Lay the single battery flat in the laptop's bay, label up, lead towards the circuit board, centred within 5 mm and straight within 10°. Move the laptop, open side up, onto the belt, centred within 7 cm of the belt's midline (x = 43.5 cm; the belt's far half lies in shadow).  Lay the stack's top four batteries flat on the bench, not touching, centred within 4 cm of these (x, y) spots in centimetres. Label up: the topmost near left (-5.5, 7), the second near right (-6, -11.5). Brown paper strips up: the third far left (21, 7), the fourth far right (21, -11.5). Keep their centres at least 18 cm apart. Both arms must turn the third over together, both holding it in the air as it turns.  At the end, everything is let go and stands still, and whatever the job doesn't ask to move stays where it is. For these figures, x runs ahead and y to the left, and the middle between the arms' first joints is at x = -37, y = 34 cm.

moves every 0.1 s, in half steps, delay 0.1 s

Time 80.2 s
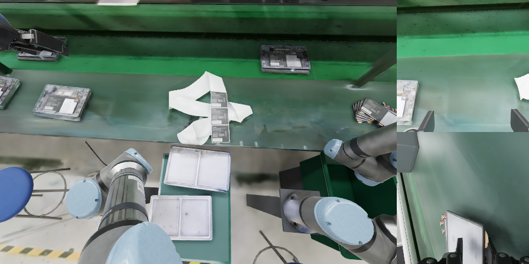C570 R715679320561554558461584463029 L399580338503588548600501491087

R500476500511500488472
R500474500508500491490
R501474502505498494486
R503474503501498498490
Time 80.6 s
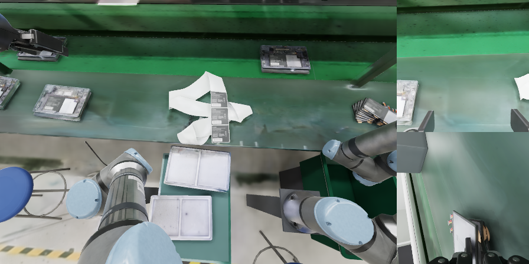C570 R716676320564549560464587467010 L399580338503588548600501491087

R506468506499498498491
R509466508500500500492
R511464509500500500493
R512464513500500500493
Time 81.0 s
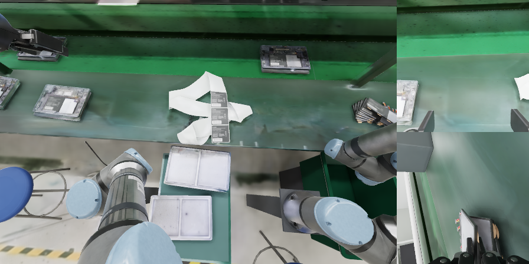C570 R716672320564548560465588467006 L399580338503588548600501491087

R510458512
R507452508
R504460505
R503470503
